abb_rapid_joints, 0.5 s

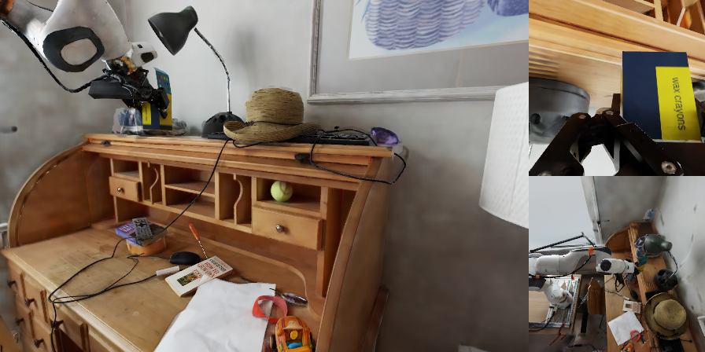R joints 37 -7 -27 -117 25 155 -37, 674 138 491, 63 35 -69, -46 89 2, 61. Camera 228 -654 460, 77 61 -19, 62 -78 1
MoveAbsJ [37.3,-6.7,-26.6,-117.5,25.2,154.7,-36.7], vmax, fine, tool0;
g_MoveTo 61.2;

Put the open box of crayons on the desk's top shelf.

MoveAbsJ [36.3,6.2,-26.6,-105.8,28.1,157.0,-32.5], vmax, fine, tool0;
g_MoveTo 21.9;
